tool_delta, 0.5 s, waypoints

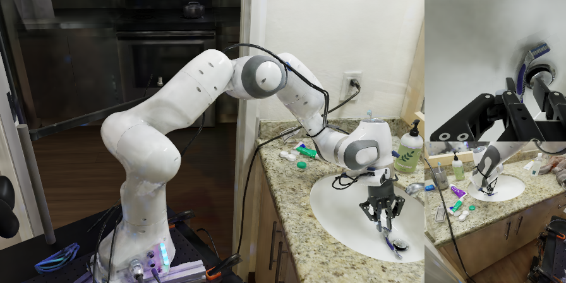R 536 828 965, 19 95 -23, 98 -17 9, 28. Camera 733, 0 48 88, 100 0 0

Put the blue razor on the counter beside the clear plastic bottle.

R514514531503513502499
